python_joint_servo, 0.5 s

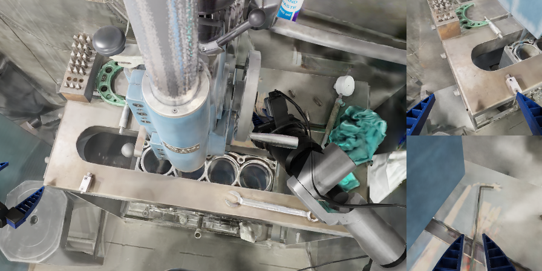R joints -43 -51 30 -115 137 -64 117, 518 -106 32, 67 37 -64, 48 -88 0, 22. L joints 34 38 71 -129 -74 -81 -55, 245 412 115, 75 -33 -57, -39 -92 2, 102. Camera 164 -10 878, 31 5 -95, 16 -99 0
right.servo_j([-0.756, -0.895, 0.523, -2.007, 2.393, -1.110, 2.045])
right.gripper.move(0.022)
left.servo_j([0.598, 0.668, 1.238, -2.257, -1.285, -1.414, -0.953])
left.gripper.move(0.102)

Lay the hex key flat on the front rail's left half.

right.servo_j([-0.826, -0.808, 0.555, -1.939, 2.491, -1.181, 2.130])
